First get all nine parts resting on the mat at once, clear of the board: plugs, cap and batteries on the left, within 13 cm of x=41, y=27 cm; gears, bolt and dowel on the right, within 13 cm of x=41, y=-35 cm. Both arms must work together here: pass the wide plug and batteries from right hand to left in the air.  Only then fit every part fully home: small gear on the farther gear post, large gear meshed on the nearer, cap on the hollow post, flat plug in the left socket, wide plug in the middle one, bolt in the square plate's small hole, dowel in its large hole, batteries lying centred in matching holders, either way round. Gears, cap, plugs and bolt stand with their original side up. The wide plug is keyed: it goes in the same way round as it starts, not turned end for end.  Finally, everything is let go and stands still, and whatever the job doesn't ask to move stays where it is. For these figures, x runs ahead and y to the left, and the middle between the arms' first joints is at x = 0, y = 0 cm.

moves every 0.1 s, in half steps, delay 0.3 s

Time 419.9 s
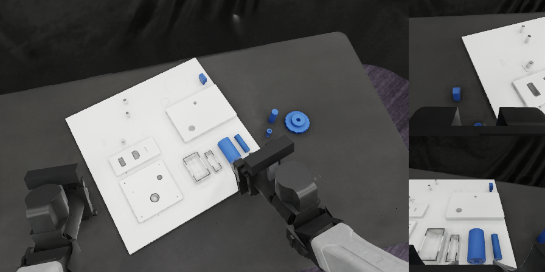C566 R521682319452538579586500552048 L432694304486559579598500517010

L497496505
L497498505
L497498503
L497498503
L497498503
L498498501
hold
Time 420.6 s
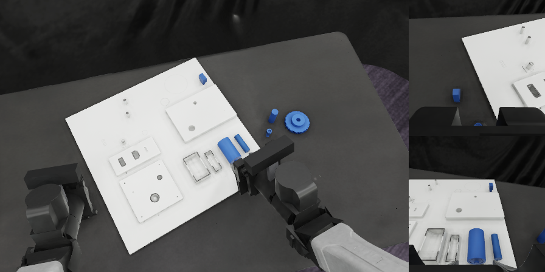C566 R521682319452538579586500552048 L432694305486558580598500518010

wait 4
R495500511502500501500
R488500522503500503500
R483504535
R476510543
R476512543505500503500
R480512538507500504500
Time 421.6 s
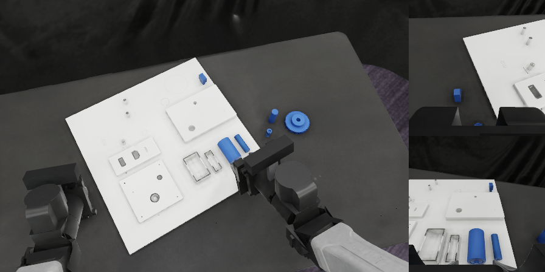C566 R521683320452538579586500552047 L431694305485558580598500518010

R484512531507500504500
R485512525507500504500
R488504522507500504500
R489504518507500504500
R489506518505500503500
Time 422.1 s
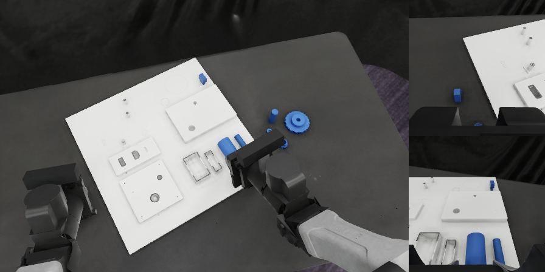C566 R519688324452539579586500552047 L431694305485558580598500518010

R492508516
R493512511
R494514509502500501500
R494514509
R496514507
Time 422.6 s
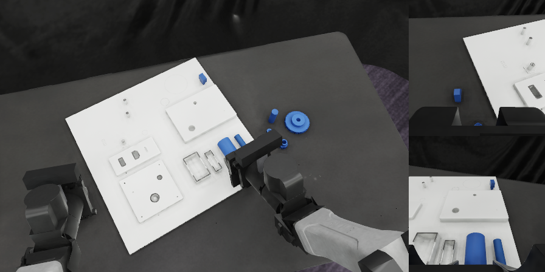C566 R518689325452538579586500552047 L431694305485558580598500518010

R496510507
R496508507
R496508507
R496508507
R497506505
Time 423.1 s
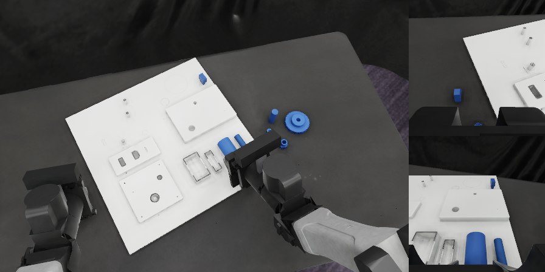C566 R518690325452538579586500552047 L431694305485558580598500518010

R497502505
R497496503
R499496504
hold
hold
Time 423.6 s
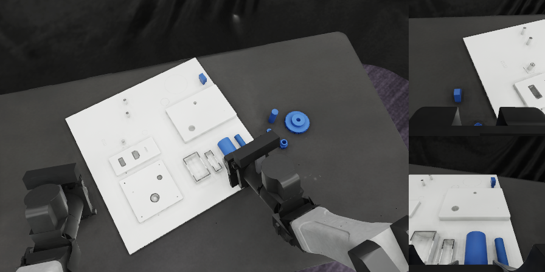C566 R518691326452538579585500552047 L431694305485558580598500518010

hold
R499500502498500499474 L499498502500500500523
R499500502498500499474 L499498502500500500523
R500502500498500499487 L499498502500500500521
R502504499498500499492
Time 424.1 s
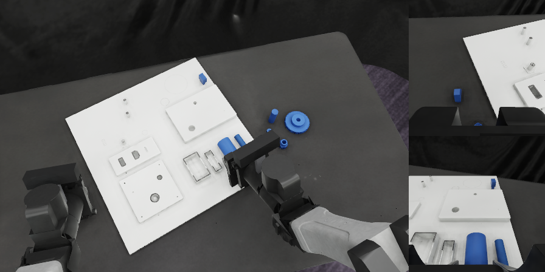C566 R517690326452537580585500552032 L431694305485558580598500518021

R503506497497500497492
R503506497497500497492
R503506497
R503506497
R502504499
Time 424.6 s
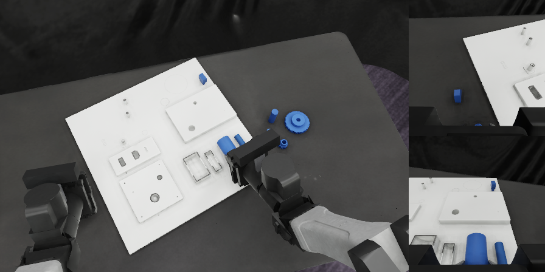C566 R517690327452537580585500552030 L431694305485558580598500518032

hold
hold
hold
L501488498
L502476499
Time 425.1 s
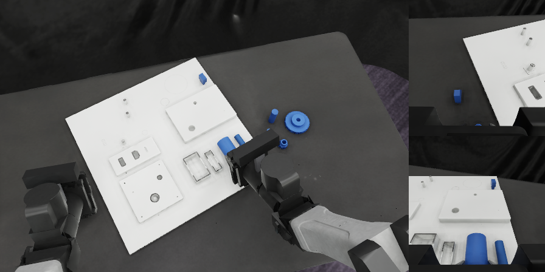C566 R517691326452538579585500552030 L431694305485558580598500518032

R502490499 L502456499
R502476499 L502438501
R502460499 L506420502506500500500
R505444497 L508408502509500498500
R509426504507506498490 L523400498508498486500
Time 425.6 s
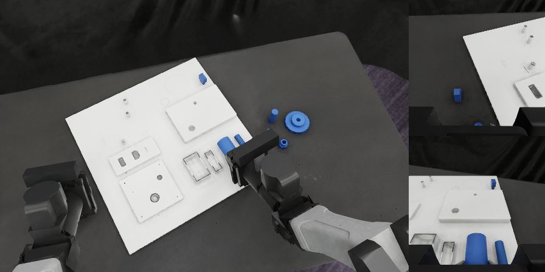C566 R517690326452539579585500552030 L431692305486561578598500518032

R514416510511510497490 L537400493503498472500
R508414502521514485490 L557404478493494449500
R501418490526516472490 L577410464481492431500
R460424465538510464490 L586420448471492422508
R432426453547504463490 L586430433461492420508
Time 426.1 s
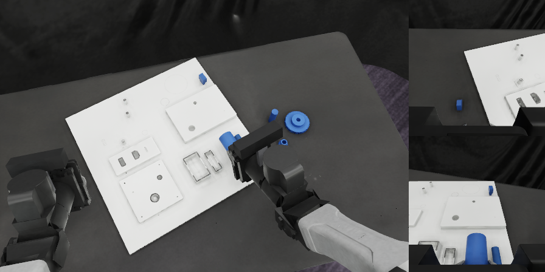C566 R518680327456538581587497549030 L434677307489560579597491520032

R410438439547498463490 L582438422455492420509
R403440436546494465490 L581438418453492420500
R398440438547492469490 L581440420452492421506
R390446438545490468490 L580446422450492421505
R385454435542488472490 L573454426449492427507
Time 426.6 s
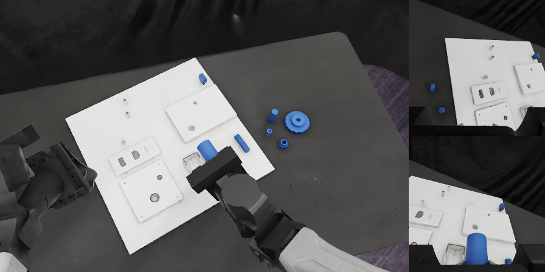C566 R498672311456531584576463554030 L446659301517573566582452532043

R379458431540486473490 L566462430448492431505
R385460435532484488490 L543490447460492448505
R391462441527484499490 L523514467472492466500
R429488463515490506490 L512542493485494486500
R459514481504494509490 L507564512495494497500
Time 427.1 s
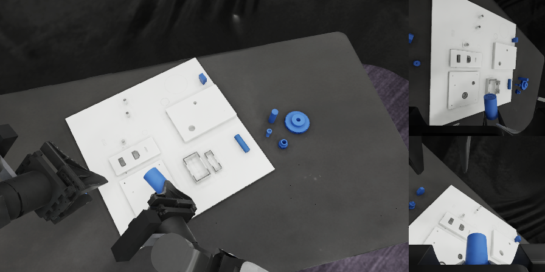C566 R472668294446524581556438556030 L455650292541576550559436549051

R486514496502500509490 L518572503490498497500
R493504502501500511490 L521568497486502498500
R493492502501500513490 L519544499492502500500
R494490500501500513490 L512528501
R496492501501500511490 L506518502
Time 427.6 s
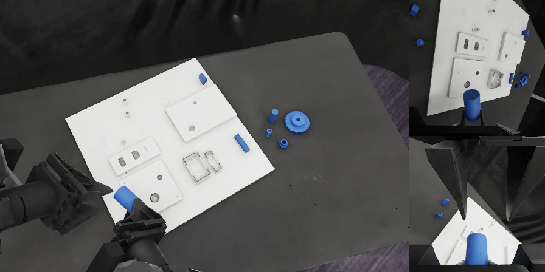C566 R465671290443523579552436557030 L457659290545578544555438556051

R496492501501500511490 L503516505
R496494501501500511490 L503516505
R498498501500500506490 L501512502
R502504501 L501506504
R502510499 L499500504
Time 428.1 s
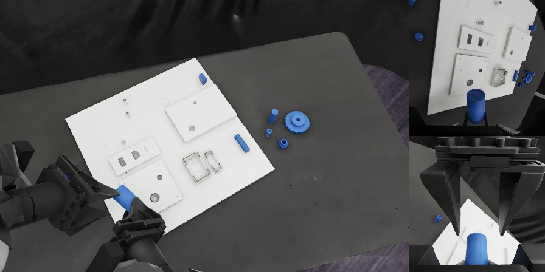C566 R465669291442520579554437556030 L458661290545579542555438557051

R502510499
R502508499
hold
hold
hold
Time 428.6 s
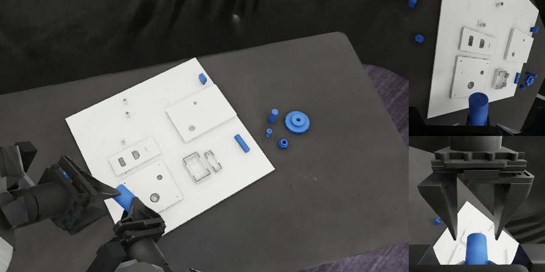C566 R465670291442520579555438556030 L457662290544579543555439556051

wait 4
L506504510504500501500
L511512521506498502500
L516522527506498500500
L515526529
L508522525
L504524524
L505526522
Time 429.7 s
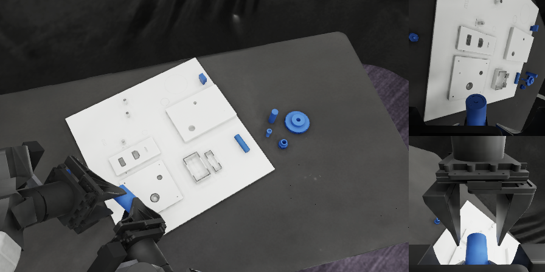C566 R465670291442520579555438556030 L461664292544578544555437555051

L506530518498498499500
L504528516
L503530511494500500500
L502530507494500500500
L505532505492500500500
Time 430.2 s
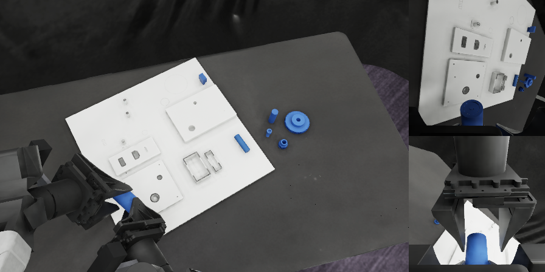C566 R465670291442520579555438556030 L462666294544577546555436554051

L505530505494500498500
L503526505494500498500
L499522504
L498518506
L498518506
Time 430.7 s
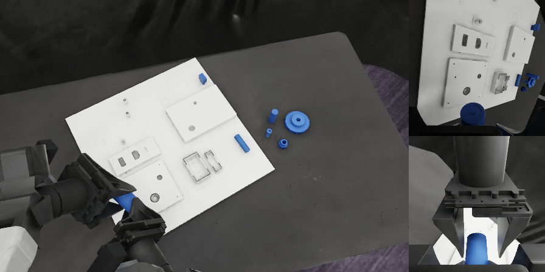C566 R465670291442520579555438556030 L463668294544578544556437555051

L498518506
L498516506
L499508504
hold
L499498502
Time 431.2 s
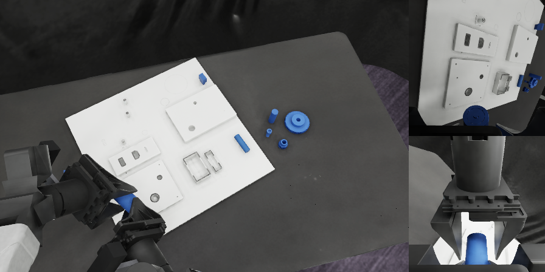C566 R465670291442520579555438556030 L463671294544579543555438556051

hold
hold
hold
L500498500500500500471
L500498500500500500471
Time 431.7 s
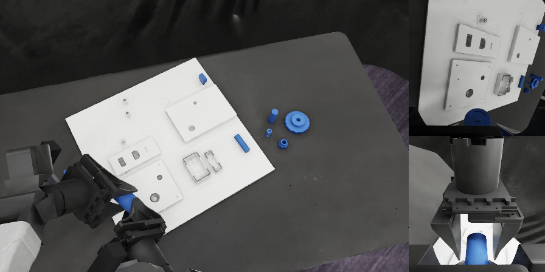C566 R465670290442520579555438556030 L463671295544579543555438556051

L500498500500500500482
L500496500500500500493
L500496500500500500493
L500496500500500500493
hold
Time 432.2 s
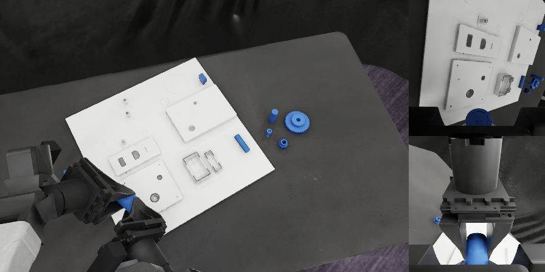C566 R465670291442520579555438556030 L463671294544579543555439556030

hold
hold
hold
hold
R498498499500500500522
R498498499500500500522
R498498499500500500516
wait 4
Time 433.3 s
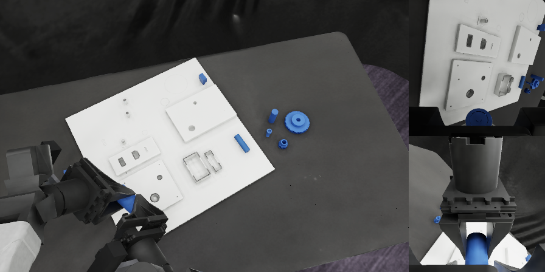C566 R465670291442520579555438556051 L463671295544579543555439556030

hold
hold
hold
hold
R510492494501506502500
R524488488501510504500
